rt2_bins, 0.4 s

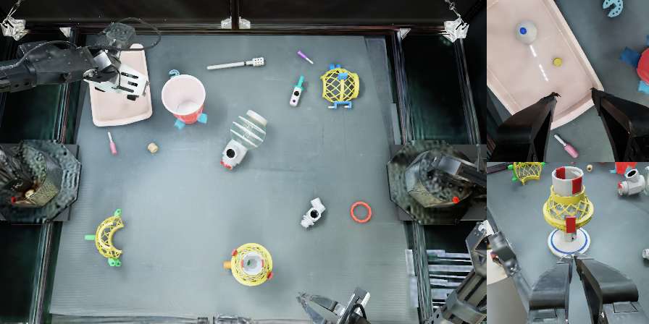R -258 -139 109, 52 78 -34, 83 -56 0, 0. L 211 252 79, 25 -10 -96, -30 -95 2, 33. Camera -207 -15 934, 27 -1 -96, 0 -100 1

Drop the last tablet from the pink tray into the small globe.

0 128 128 128 128 128 128 255 136 133 126 128 129 134 112
